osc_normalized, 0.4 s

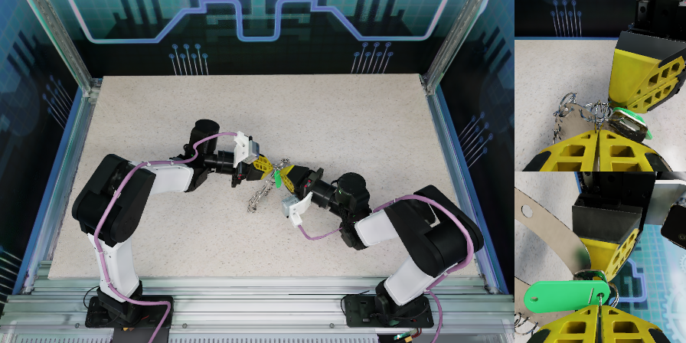R 305 -65 152, 58 81 -8, 8 3 100, 3. L 323 -26 143, 0 -97 -24, -100 0 0, 2. Camera -159 -2 953, 50 1 -86, 0 -100 -1

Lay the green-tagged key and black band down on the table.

[-0.001, 0.000, -0.004, 0.000, 0.000, 0.000, 1.00, -0.001, -0.004, 0.031, -0.004, -0.010, -0.001, 1.00]
